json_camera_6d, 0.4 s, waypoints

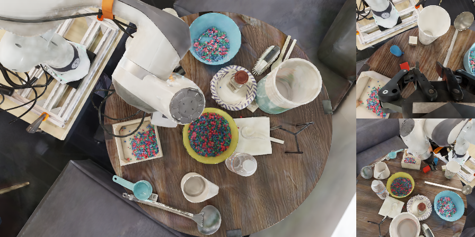R -61 -114 810, -24 -27 93, 80 -60 3, 41. Camera 919, 0 -11 -99
{"arm": {"position": [-0.061, -0.114, 0.810], "rotation": [-0.549, -0.755, -0.359, 0.801, -0.597, 0.029], "gripper": 0.041}}

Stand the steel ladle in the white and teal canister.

{"arm": {"position": [0.008, -0.143, 0.843], "rotation": [-0.149, -0.864, -0.482, 0.983, -0.182, 0.022], "gripper": 0.040}}
